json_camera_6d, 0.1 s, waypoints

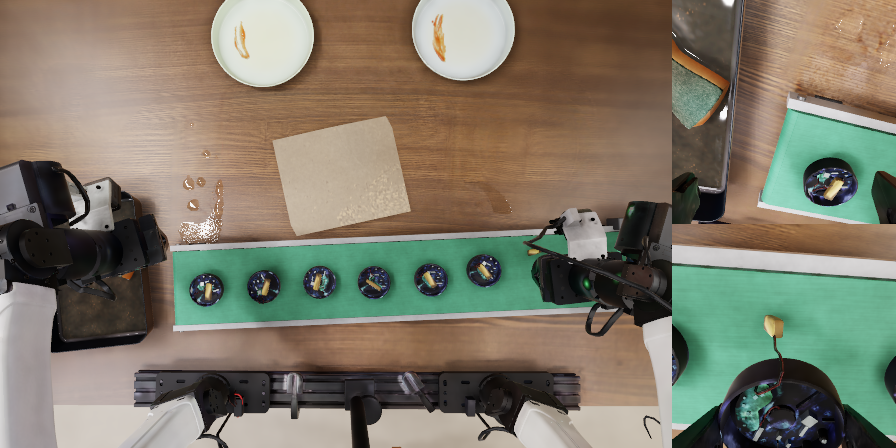R 353 79 659, 0 3 100, 99 -12 0, 56. L -300 39 611, 1 2 100, 95 -31 0, 82. Camera 749, 0 -1 -100
{"right": {"position": [0.353, 0.079, 0.659], "rotation": [-0.118, -0.993, 0.025, 0.993, -0.118, 0.005], "gripper": 0.056}, "left": {"position": [-0.300, 0.039, 0.611], "rotation": [-0.310, -0.950, 0.024, 0.951, -0.310, 0.001], "gripper": 0.082}}

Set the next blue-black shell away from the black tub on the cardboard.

{"right": {"position": [0.232, 0.003, 0.636], "rotation": [0.466, -0.885, 0.008, 0.885, 0.466, 0.002], "gripper": 0.045}, "left": {"position": [-0.300, 0.039, 0.611], "rotation": [-0.302, -0.953, 0.015, 0.953, -0.302, -0.001], "gripper": 0.083}}
